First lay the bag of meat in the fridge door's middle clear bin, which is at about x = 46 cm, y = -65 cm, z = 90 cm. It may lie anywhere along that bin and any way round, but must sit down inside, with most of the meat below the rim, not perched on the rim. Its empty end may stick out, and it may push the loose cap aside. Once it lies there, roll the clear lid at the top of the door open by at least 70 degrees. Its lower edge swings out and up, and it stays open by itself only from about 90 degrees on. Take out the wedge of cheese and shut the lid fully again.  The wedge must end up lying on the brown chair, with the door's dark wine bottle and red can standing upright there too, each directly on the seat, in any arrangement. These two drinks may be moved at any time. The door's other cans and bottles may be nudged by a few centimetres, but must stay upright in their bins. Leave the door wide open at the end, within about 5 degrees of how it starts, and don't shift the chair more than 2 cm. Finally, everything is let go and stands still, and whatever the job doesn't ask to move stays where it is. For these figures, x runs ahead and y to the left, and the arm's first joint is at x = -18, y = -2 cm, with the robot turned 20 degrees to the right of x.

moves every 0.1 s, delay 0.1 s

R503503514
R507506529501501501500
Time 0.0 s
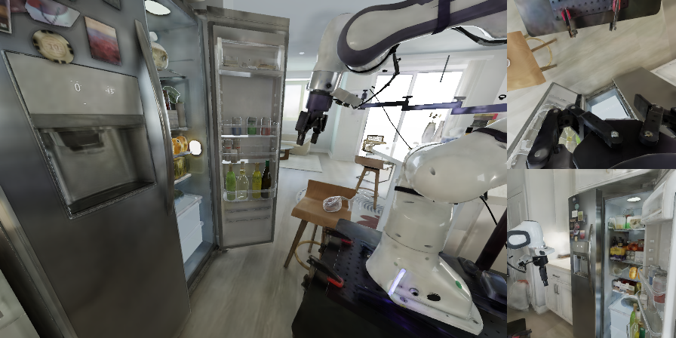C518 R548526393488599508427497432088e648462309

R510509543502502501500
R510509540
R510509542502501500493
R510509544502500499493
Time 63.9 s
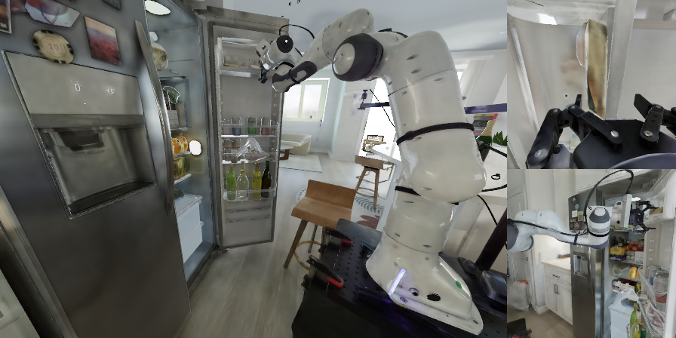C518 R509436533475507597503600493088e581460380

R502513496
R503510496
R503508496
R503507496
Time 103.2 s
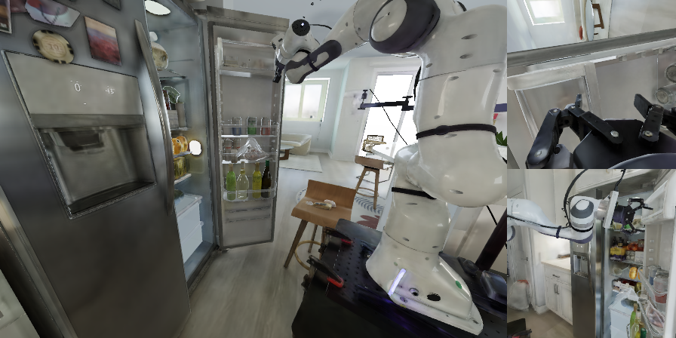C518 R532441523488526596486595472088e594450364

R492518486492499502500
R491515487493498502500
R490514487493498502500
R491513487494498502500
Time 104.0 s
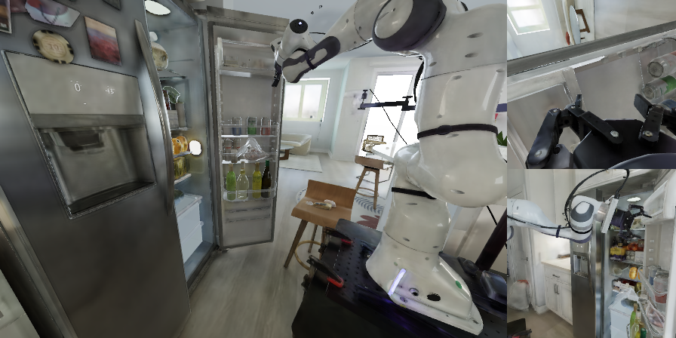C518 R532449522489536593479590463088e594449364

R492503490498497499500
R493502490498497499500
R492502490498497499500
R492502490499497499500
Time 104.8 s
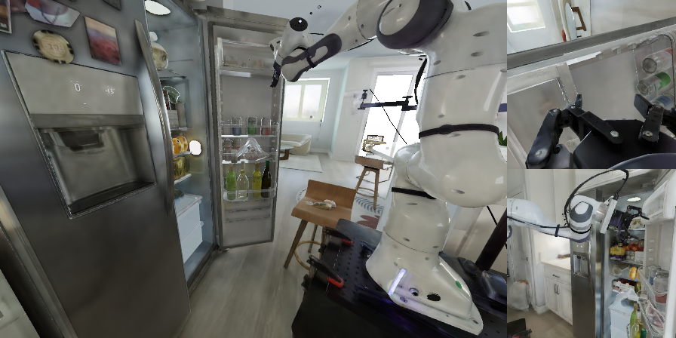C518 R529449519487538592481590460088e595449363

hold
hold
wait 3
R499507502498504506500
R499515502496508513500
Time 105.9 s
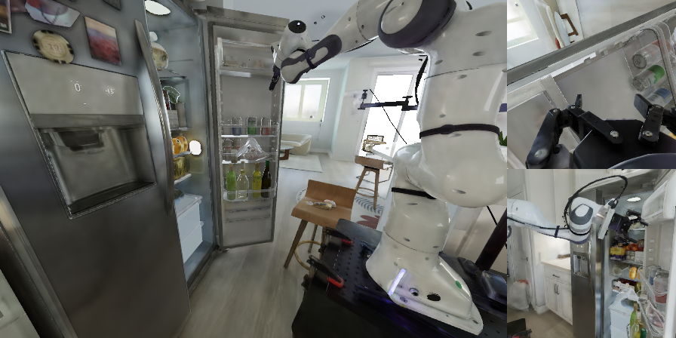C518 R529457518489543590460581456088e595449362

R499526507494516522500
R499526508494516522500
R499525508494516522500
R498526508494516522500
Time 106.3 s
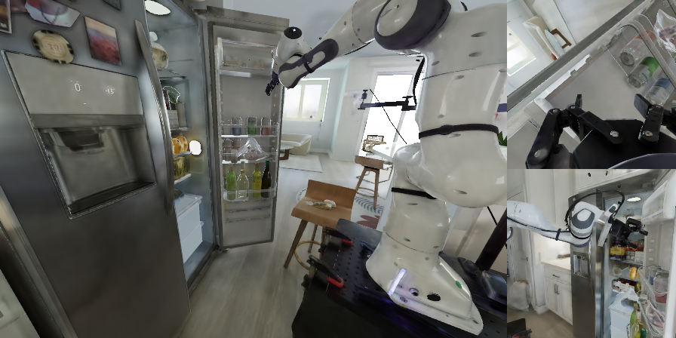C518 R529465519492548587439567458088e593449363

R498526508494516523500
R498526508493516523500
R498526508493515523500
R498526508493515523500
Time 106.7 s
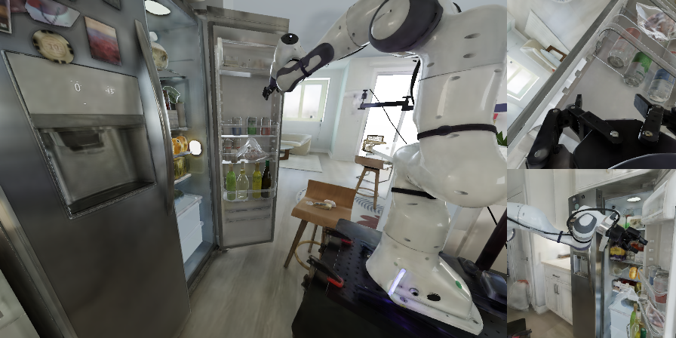C518 R528474519493553584420548463088e591450364

R499526508494516523500
R499526508494516522500
R499518508496512516500
R499516508496511515500
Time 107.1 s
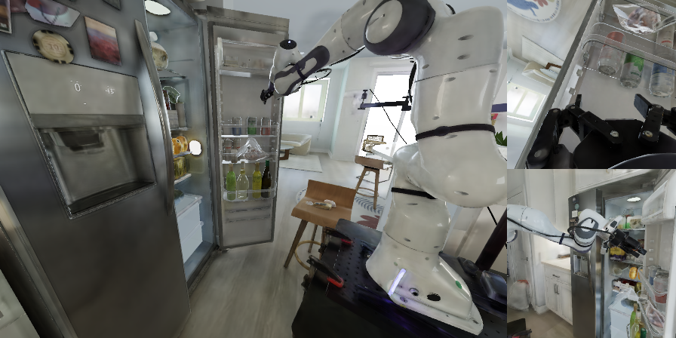C518 R528481519493558581408528471088e589451365

R499514508497511515500
R500515509497511515500
R501511509498508511500
R501509509499507509500
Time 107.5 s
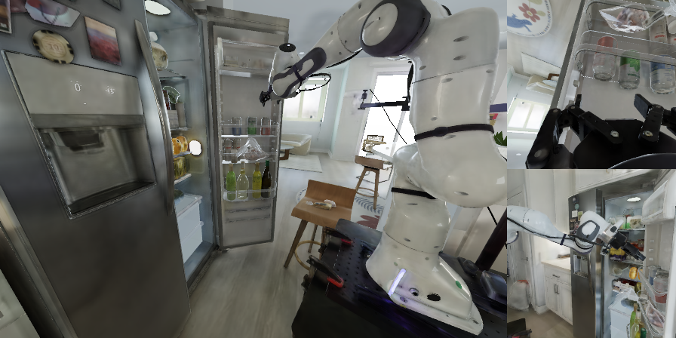C518 R527486519492561579404516478088e588451365

R501508509499507509500
R501509510499508510500
R501510510499508510500
R501510511499508510500
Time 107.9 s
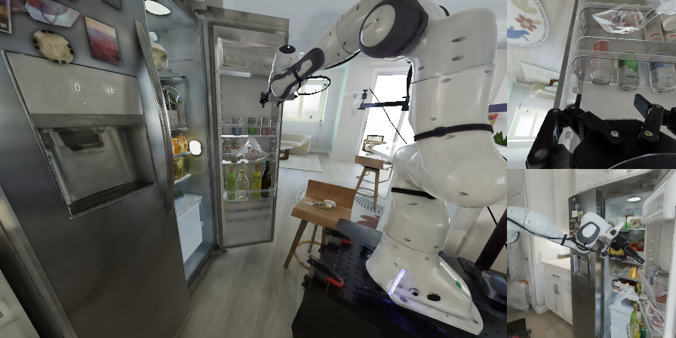C518 R527488519491563577402508482088e587451366

R501507511500507508500
R502504511501505506500
R502501511502504504500
R502500510502503503500
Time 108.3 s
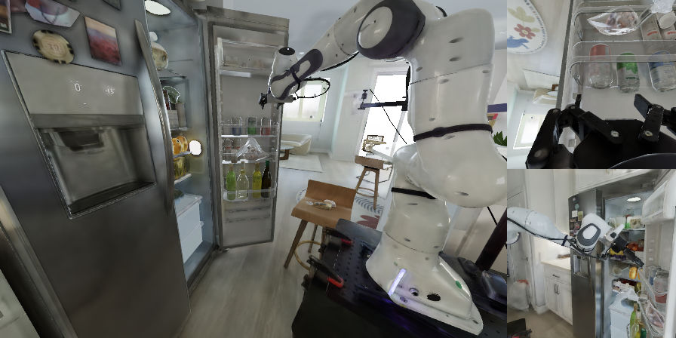C518 R526490519491564576401503485088e586452366

R502500510502503503500
R502500510502503503500
R502499510502502502500
R501499508
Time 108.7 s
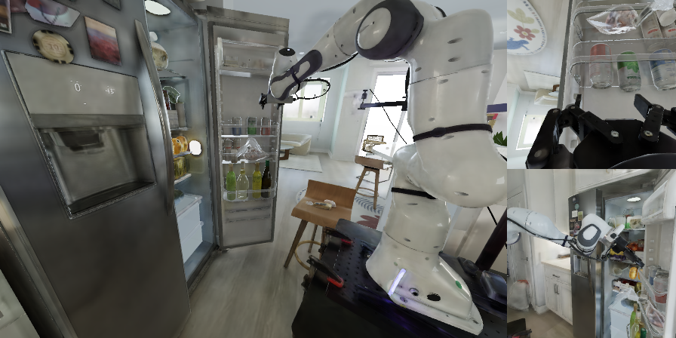C518 R527491520491563577401501487088e586452366

R500498505
R499497503
R498496502
R499497501
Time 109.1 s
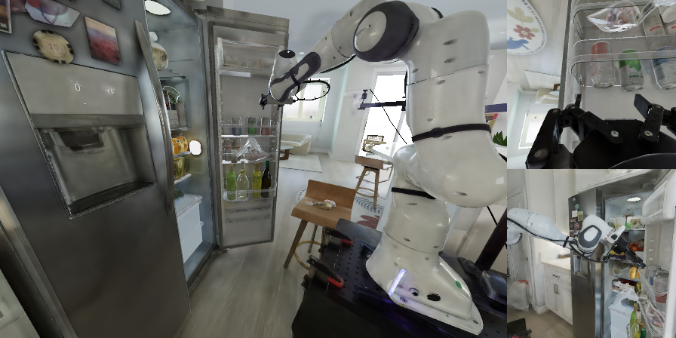C518 R527491521491562578401501488088e585452367

hold
hold
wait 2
R499509510500498500500
R497517521500496500500
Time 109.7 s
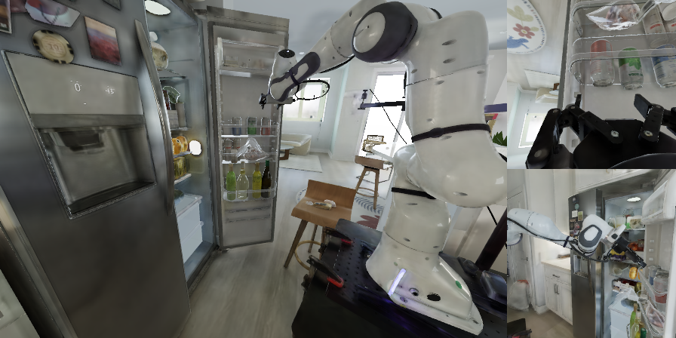C518 R527491522491562578401500488088e584453368

R495524531500494499500
R493527537501493498500
R492526537502493498500
R491522534502494498500
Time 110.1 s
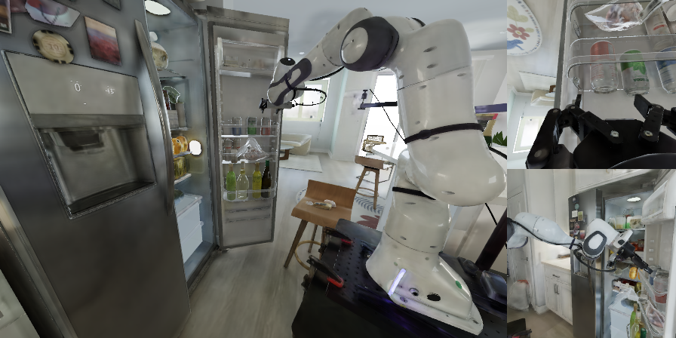C518 R527499530487563576401499484088e580457374

R492513524502495498500
R492509518502496499500
R492507514501496499500
R493503509501497499500
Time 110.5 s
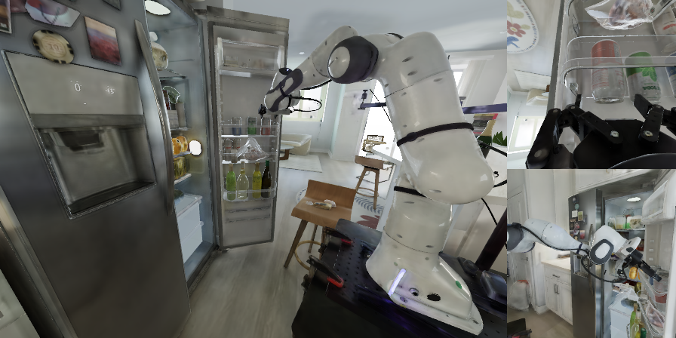C518 R525505537485563576402500481088e577462380

R495504509501497499500
R495504509
R495505508
R496502507
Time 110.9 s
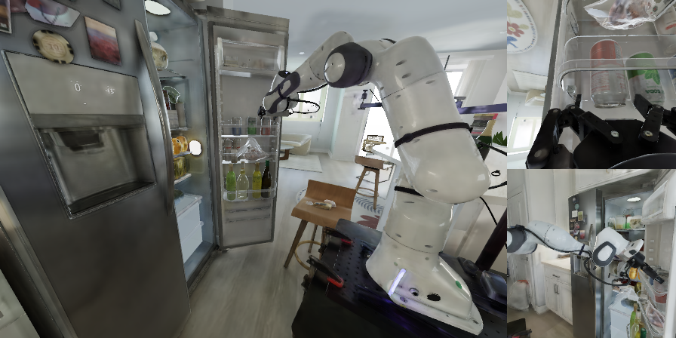C518 R525507539485563576402500481088e576464382

R496502506
R495502506
R495503506
R495503507
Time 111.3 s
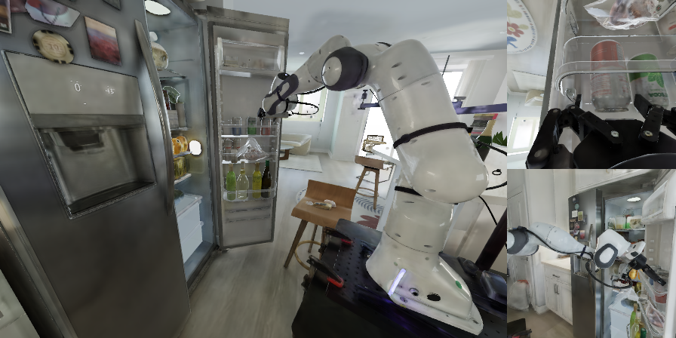C518 R524509541485563576402500481088e575465384

R496501506
R497499504
R497497502
R497496501
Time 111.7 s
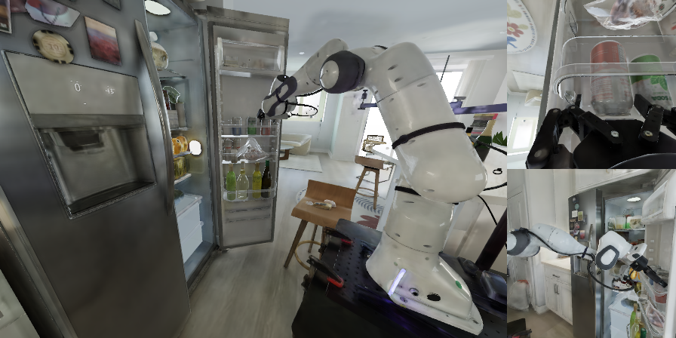C518 R524510542485563576402500481088e575467385

R497496500
R497496500
R498497500
R499498500501499500460
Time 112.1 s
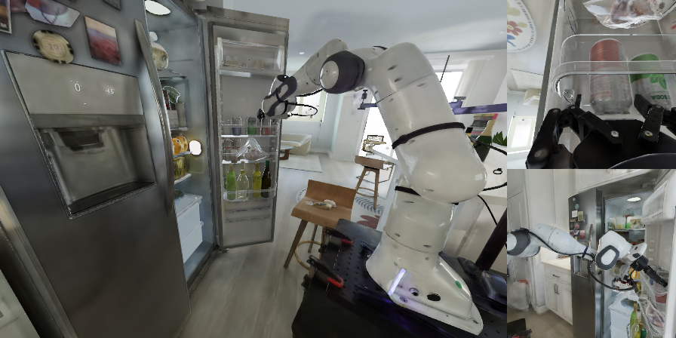C518 R524510542484563576402501479088e575467385

R499499499501500500460
R500500499500500500460
R500501499500500500460
R500501498500500500460
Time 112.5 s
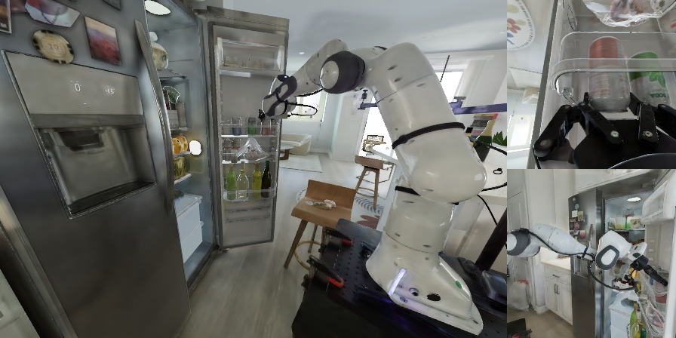C518 R523509542484562577402501479066e575467386

R501501499500500500460
R501501499500500500460
R501501499
R501501499
R501501499
R501501499
R501501499
R501501499
R501501498
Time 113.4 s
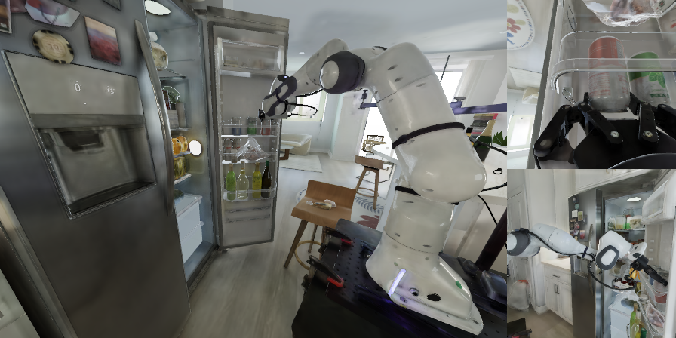C518 R523509542484562577402501479066e575467386

R501501498
R501501498
R501501498
R501501498
R501501498
R501501498
R501502498
R501501498
R501502498
R501502498
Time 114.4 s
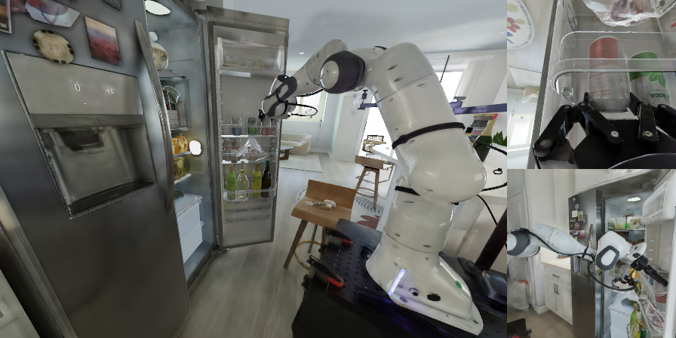C518 R523509542484561577402500479066e575467386

R501502498
R500502499
R500490499
R500478499
R500463499
R499447500
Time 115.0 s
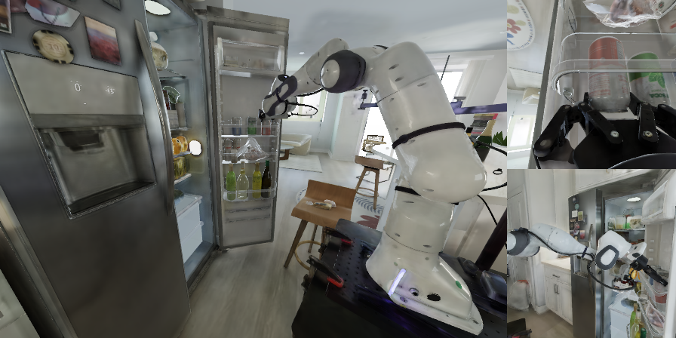C518 R524509541484563576402500479067e575466385

R498431503
R496421504
R499429493503499500490
R501440481503500500490
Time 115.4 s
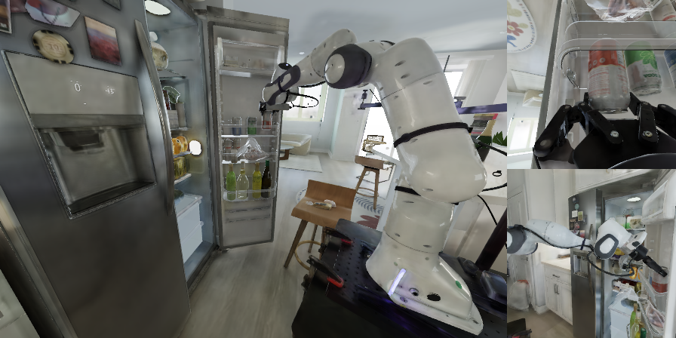C518 R524494540484564575402500479066e578463382

R502456481503500499490
R504469472
R506477464
R509480456503501502490
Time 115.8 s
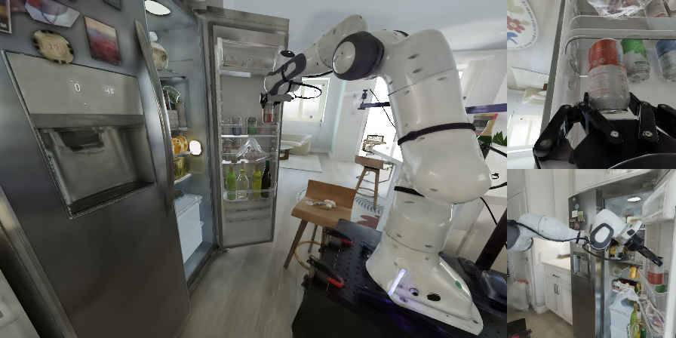C518 R526488532485565575402502479066e581458376

R507480463503500503490
R509482461503501504490
R512484460504502503490
R513484460505503503490
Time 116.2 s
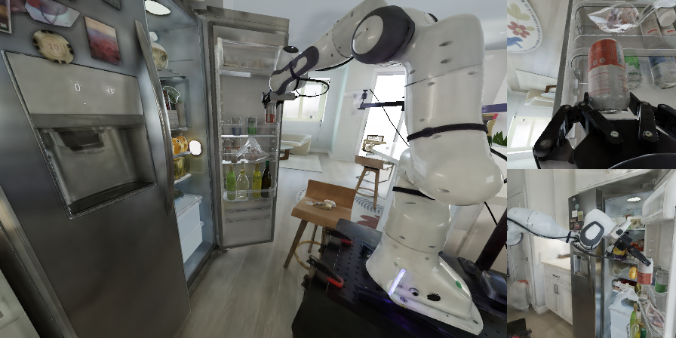C518 R529488521488566574402503481066e589452368

R516493465505505504490
R520500471505508505490
R525505476505510505490
R517497486505507505490
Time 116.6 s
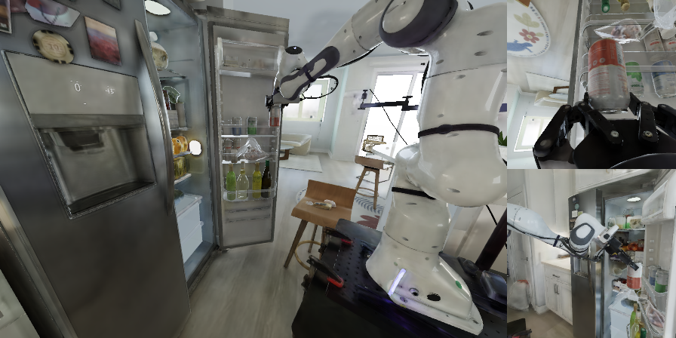C518 R536495510494565575401504488066e598448362

R518497489505508504490
R520497491505510504490
R524501490505512503490
R520494494505510503490
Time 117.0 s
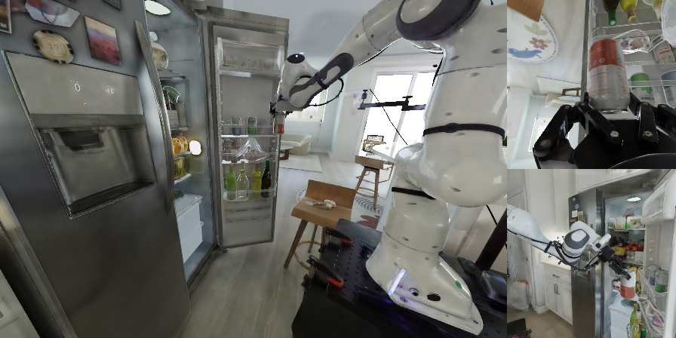C518 R542504505500566576400503497066e603447359

R521495494505511503490
R524495494506512503490
R527500493506514502490
R522493497506511502490
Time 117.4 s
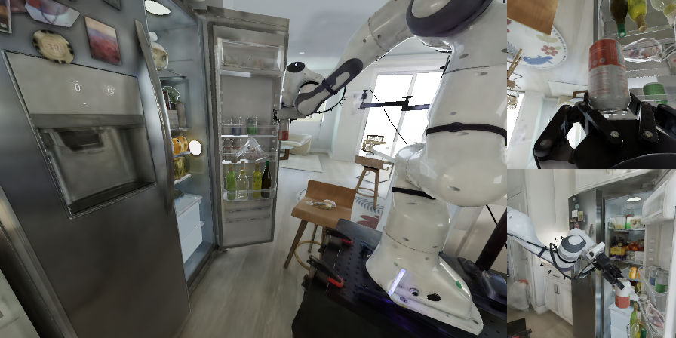C518 R549513500508566575400503507066e607446357

R523494498506511502490
R526495499506512503490
R530500499507514502490
R524493502507511502490
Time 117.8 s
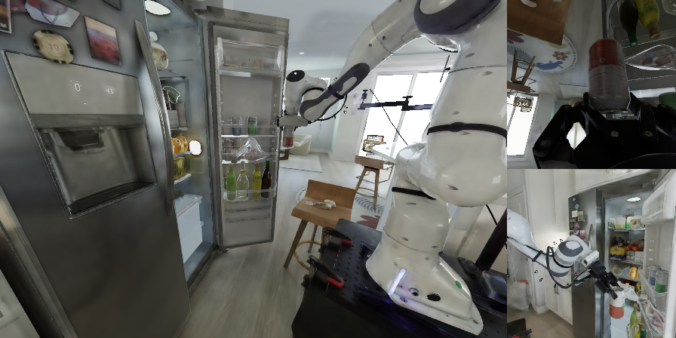C518 R555521496514566574401504516066e609446356

R524495503507511502490
R525496503507512502490
R529500503507514502490
R523494506507511501490
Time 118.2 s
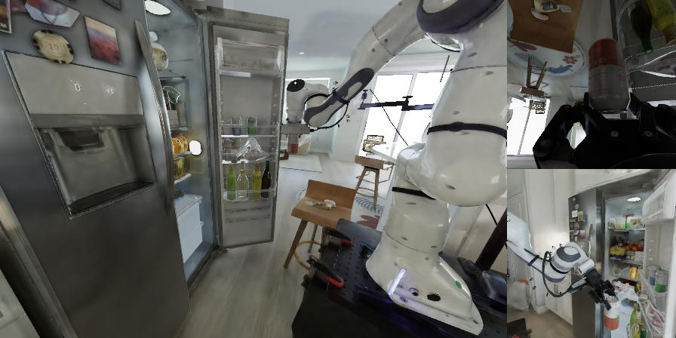C518 R562530492522566572404504526066e610446356

R524495507507511501490
R525498508507511501490
R529503508507513501490
R523497511507510501490
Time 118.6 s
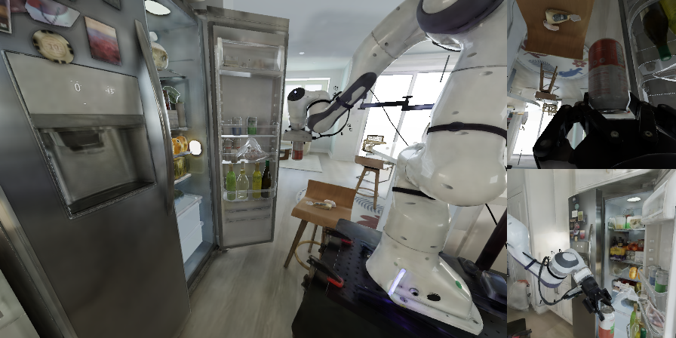C518 R571539488530567568407504537066e610446356

R523499514507511500490
R524502516507511500490
R527508516507513500490
R522502518507510500490
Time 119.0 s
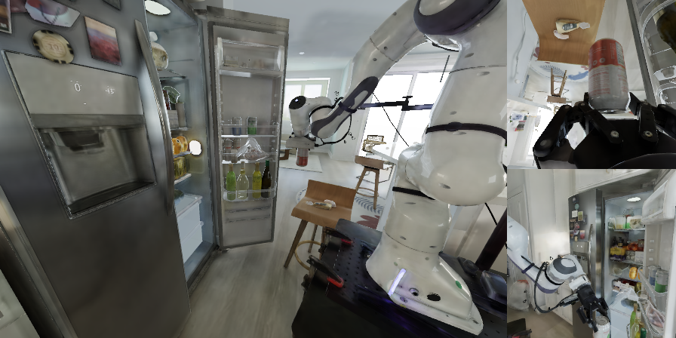C518 R578547485536567565411504546066e609446357

R523504519507510499490
R525505520507511499490
R529510520507512499490
R523504522507510499490
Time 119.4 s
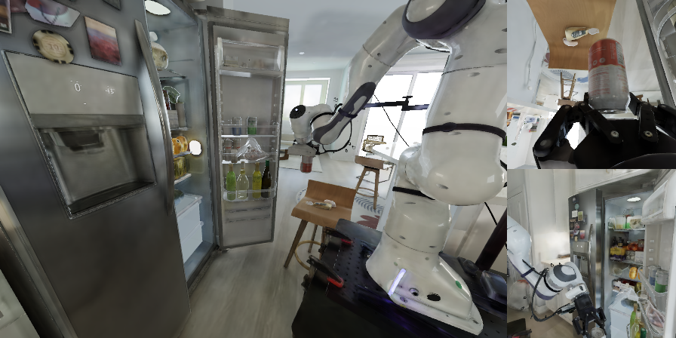C518 R585556482542568560416504554066e605447359

R524506522507510499490
R524508522507510500490
R527513522507511500490
R521507523507509500490
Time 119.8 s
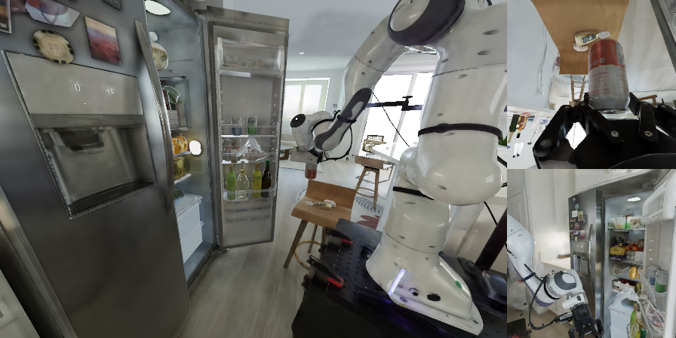C518 R592565480549568555422505562066e601448362

R521509524507509500490
R522512524507509500490
R525517523506510500490
R520511525506508500490
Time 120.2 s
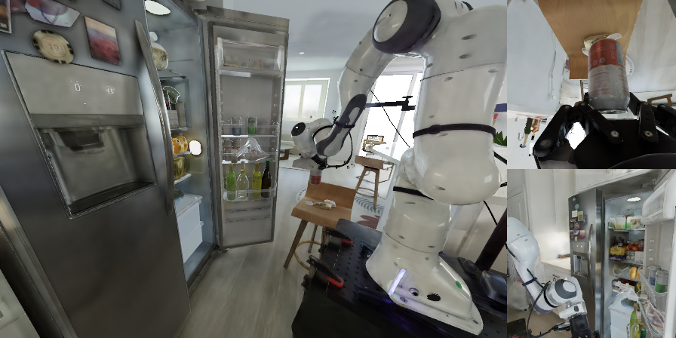C518 R599574479554567551428506569066e595450367

R521513525506509500490
R522515525506509500490
R524519525506511501490e479518530
R519513527506509501490e483516526
